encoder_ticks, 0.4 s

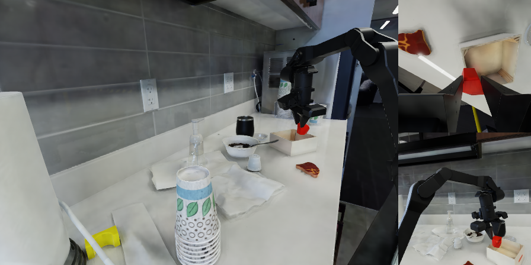R joints -33 117 108 -74 6 -88, 342 -245 131, 4 -16 -99, 82 -56 12, 23. Camera 48 534 342, 71 -64 -29, -68 -74 -5
1674,3380,3271,1210,2119,1044,23

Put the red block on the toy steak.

1733,3229,2998,1313,2116,971,16
